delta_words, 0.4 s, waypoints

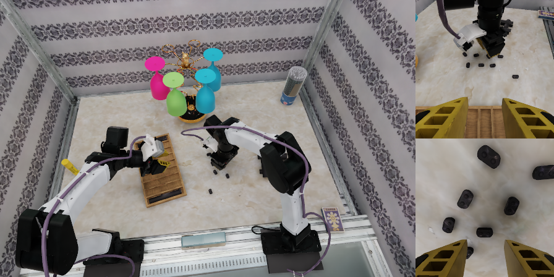R 61 897 444, -1 100 1, 65 0 76, 36. L -149 760 388, 83 51 25, 30 -1 -96, 33. Camera 933, 0 85 53, 100 0 0

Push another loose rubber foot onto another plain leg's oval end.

R right 3 down 22 near 3 tipnear 2 tipright 1 open 1 L ccw 1 open 1
